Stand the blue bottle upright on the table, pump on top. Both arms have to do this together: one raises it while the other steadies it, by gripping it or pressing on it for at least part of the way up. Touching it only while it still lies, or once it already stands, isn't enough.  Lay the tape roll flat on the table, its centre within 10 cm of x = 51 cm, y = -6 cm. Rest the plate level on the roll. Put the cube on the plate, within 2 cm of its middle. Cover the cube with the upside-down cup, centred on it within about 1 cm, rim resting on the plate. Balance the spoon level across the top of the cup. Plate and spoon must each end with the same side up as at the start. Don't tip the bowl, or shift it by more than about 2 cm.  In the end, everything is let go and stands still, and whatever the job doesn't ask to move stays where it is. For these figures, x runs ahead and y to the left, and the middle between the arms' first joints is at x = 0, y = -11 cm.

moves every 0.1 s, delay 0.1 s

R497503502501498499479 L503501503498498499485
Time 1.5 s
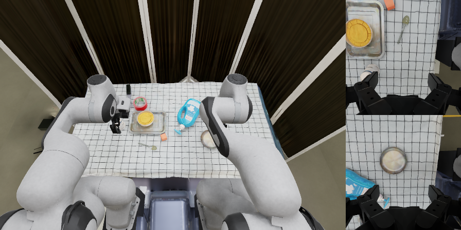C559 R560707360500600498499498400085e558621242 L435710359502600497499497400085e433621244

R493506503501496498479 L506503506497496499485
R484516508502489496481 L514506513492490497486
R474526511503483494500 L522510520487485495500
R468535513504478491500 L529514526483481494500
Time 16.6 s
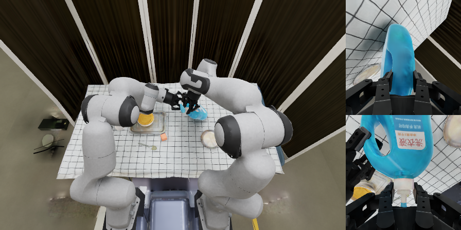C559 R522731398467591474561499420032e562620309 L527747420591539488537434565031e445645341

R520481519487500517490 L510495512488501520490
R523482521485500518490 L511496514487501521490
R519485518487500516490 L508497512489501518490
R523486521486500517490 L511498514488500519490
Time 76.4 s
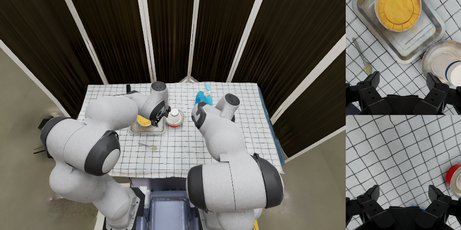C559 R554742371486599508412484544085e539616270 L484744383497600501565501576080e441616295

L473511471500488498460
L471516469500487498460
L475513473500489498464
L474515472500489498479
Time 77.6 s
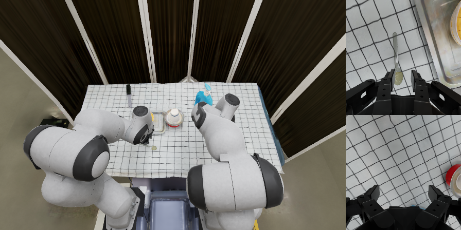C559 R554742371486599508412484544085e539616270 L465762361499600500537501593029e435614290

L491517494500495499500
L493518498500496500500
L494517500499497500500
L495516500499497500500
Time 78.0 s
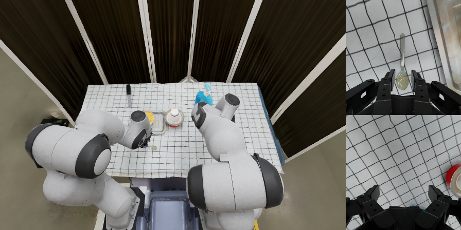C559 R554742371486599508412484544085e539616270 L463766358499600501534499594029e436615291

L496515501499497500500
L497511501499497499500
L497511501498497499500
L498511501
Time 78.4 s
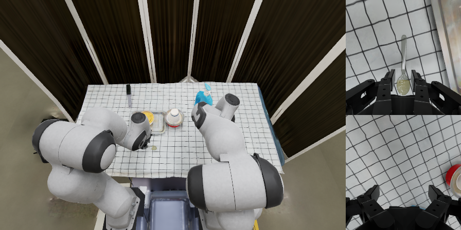C559 R554742371486599508412484544085e539616270 L462769358499600501532500595029e438616295

L499509501
L500507502
L501506502
L502504503
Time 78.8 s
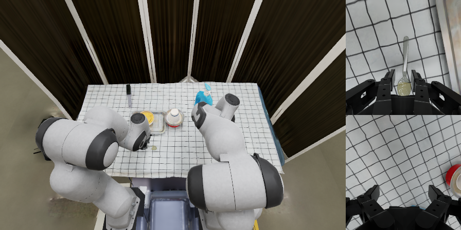C559 R554742371486599508412484544085e539616270 L461771357499600500531500595029e440616296

L502504503
L502503503
L502503503
L501503503
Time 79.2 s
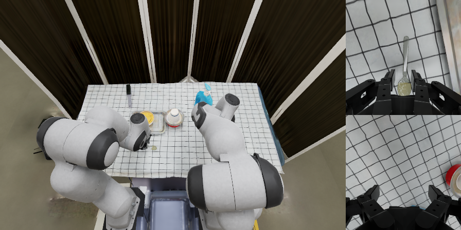C559 R554742371486599508412484544085e539616270 L461771357500600500531500595029e440616297

L501502502
hold
hold
hold
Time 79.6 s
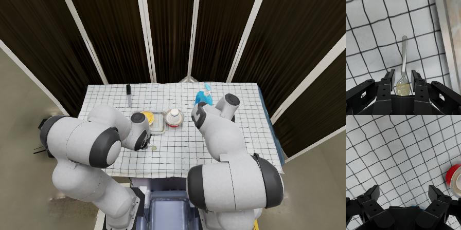C559 R554742371486599508412484544085e539616270 L461772358500600499531501595029e441617298

hold
hold
L500503500
L499508500
L499512500
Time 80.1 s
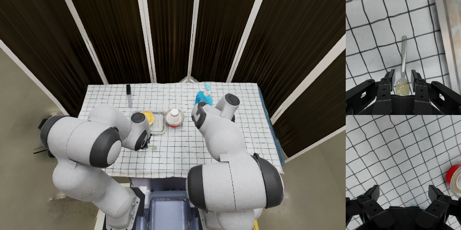C559 R554742371486599508412484544085e539616270 L461772358500600499531501595029e442617299

L499516500
L499515500
L499512500
L499507501
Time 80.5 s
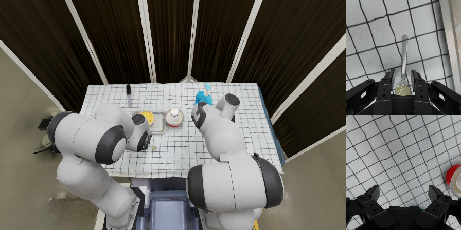C559 R554742371486599508412484544085e539616270 L461776358500600499531500595029e444618302

L499503502
L499501502
L499500502
L498500502
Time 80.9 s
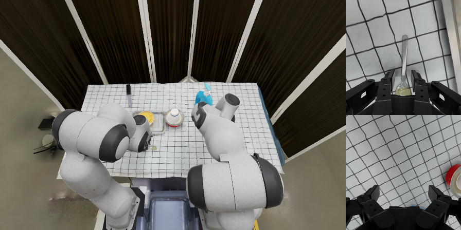C559 R554742371486599508412484544085e539616270 L462777358500600499531501595029e446619304

L498500501
L498500501500500500471
L498500501500500500471
L499500501500500500472
L499500500500500500487
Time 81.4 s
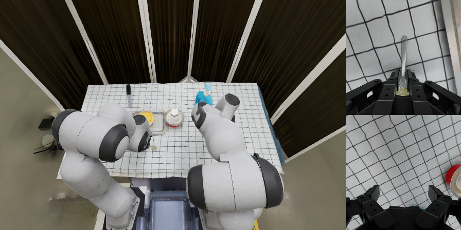C559 R554742371486599508412484544085e539616270 L461777358500600499531501595011e446619304

L500500500500500500492
L500500500500501500492
L500500499500501500492
hold
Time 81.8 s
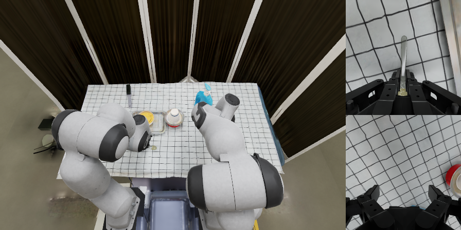C559 R554742371486599508412484544085e539616270 L461777358500600499531501595008e445619304

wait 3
L500496500
L500492500
L500478500
L500463499500502500492
L504443502500505500492
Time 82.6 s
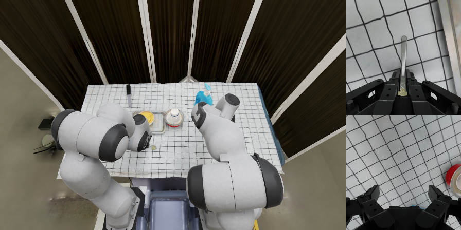C559 R554742371486599508412484544085e539616270 L461776359499600499533501594008e444618302

L509427504500508499492
L520425516501510499492
L527429527502511499492
L530444531501511500492
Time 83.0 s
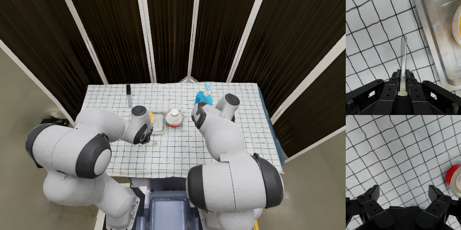C559 R554742371486599508412484544085e539616270 L465760363500600499541501591008e436615290

L530459531500511501492
L530470530499510502492
L523481522499508502492
L523483523498507502492
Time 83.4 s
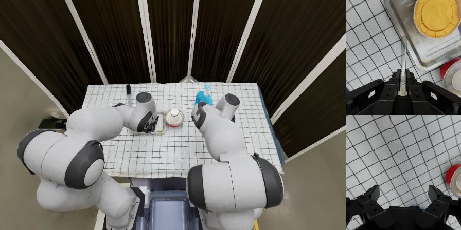C559 R554742371486599508412484544085e539616270 L473746373501600502550498587008e434614286

L524484524497507502492
L527480528497508502492
L524482524497506501492
L526483526498506501492
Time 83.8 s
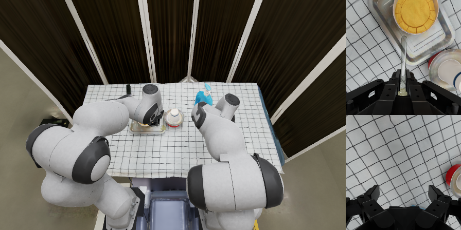C559 R554742371486599508412484544085e539616270 L480741380501600502557498582008e437615290

L527484527498507501492
L529483530498508501492
L524486524497506501492
L525492527497506501492
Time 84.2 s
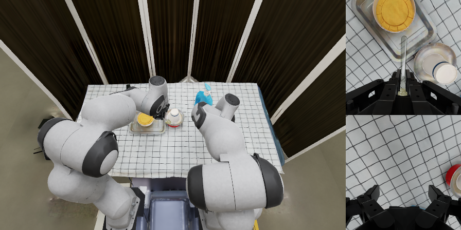C559 R554742371486599508412484544085e539616270 L487737389501600502563498578008e441616295

L527497529498506501492
L529499532498507501492
L525500527498506502492
L523502525498505502492
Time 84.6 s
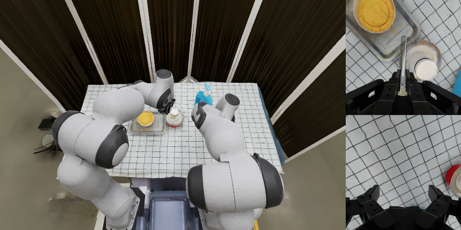C559 R554742371486599508412484544085e539616270 L495736397501600502568498573008e447618301

L520503522498504501492
L518503519498504501492
L514502517498503501492
L510499512
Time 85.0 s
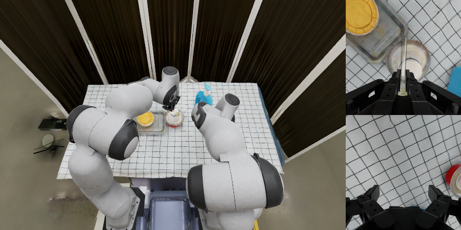C559 R554742371486599508412484544085e539616270 L501739404500600502572499569008e453622308

L506500508
L503501504
L501502501
L501502501
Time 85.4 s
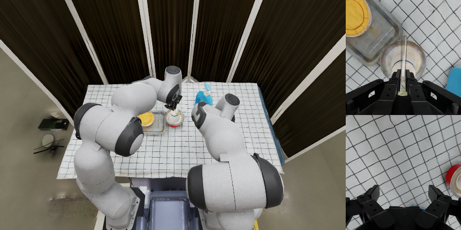C559 R554742371486599508412484544085e539616270 L503741407500600501573499568008e455624311

L501500501
L501500502
L501501502
L501499503
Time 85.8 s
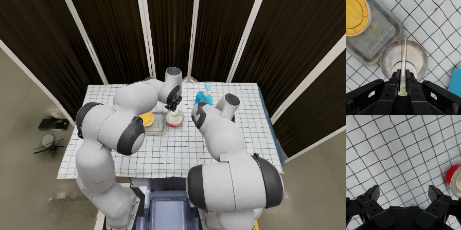C559 R554742371486599508412484544085e539616270 L503744406499600500573501568008e456625313

L501497503
L501495503
L501494503
L501493503
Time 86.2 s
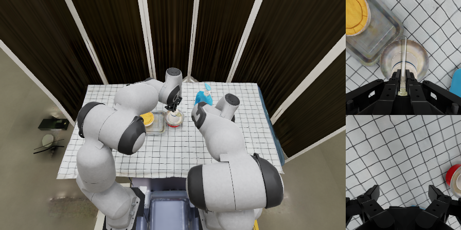C559 R554742371486599508412484544085e539616270 L503745406499600499573501568008e457625313

L500493503
L500494502
L499495501
L498497500
L498498499
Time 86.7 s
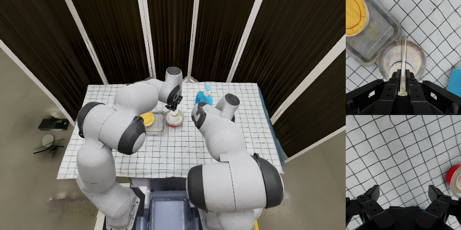C559 R554742371486599508412484544085e539616270 L504744407500600500573500568008e457625313

L498498498
L499499497
L500499497
L499499497
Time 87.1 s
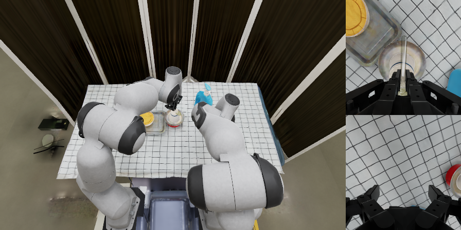C559 R554742371486599508412484544085e539616270 L503743408500600500573500569008e457625313

L499499497
L498499497
L499499498
L499498498
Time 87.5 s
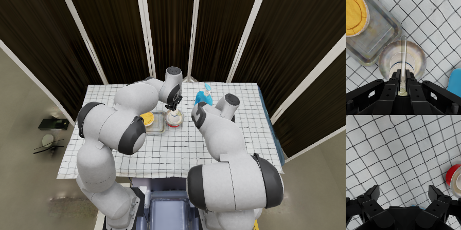C559 R554742371486599508412484544085e539616270 L504743407499600500573500569008e457625313

L499498498
L499499499
L499499499
hold
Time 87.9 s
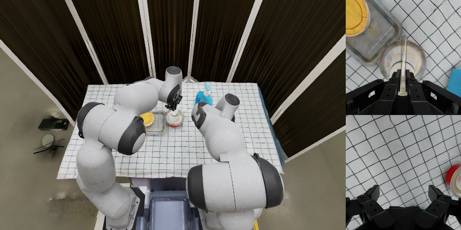C559 R554742371486599508412484544085e539616270 L503743407499600500573500569008e457625313

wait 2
L500502498
L500504498
L501505498
L502505499
L503504500
